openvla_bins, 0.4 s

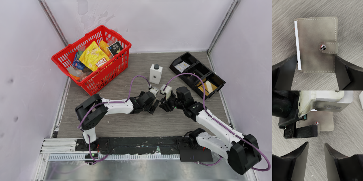R 160 80 916, -65 -11 75, 57 -72 40, 34. L 81 97 1001, 41 -12 91, 82 48 -31, 75. Camera 952, -3 -50 -86

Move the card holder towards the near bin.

128 128 128 128 128 128 98 128 128 128 129 129 129 180
